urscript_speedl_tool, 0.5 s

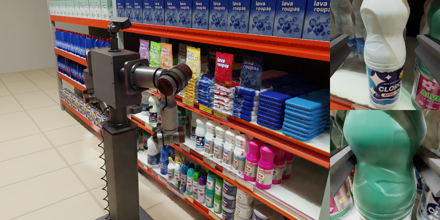R 110 720 1870, 45 10 89, 89 1 -45, 62. L -131 721 2076, 59 8 81, 81 0 -59, 72. Camera 892, 0 34 94, 100 0 0

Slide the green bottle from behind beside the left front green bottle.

speedl(in_tool([0.001, -0.033, 0.024, 0.00, 0.00, 0.00]), a=5) # right
rq_move(186) # right
speedl(in_tool([0.000, 0.000, 0.000, 0.00, 0.00, 0.00]), a=5) # left
rq_move(29) # left
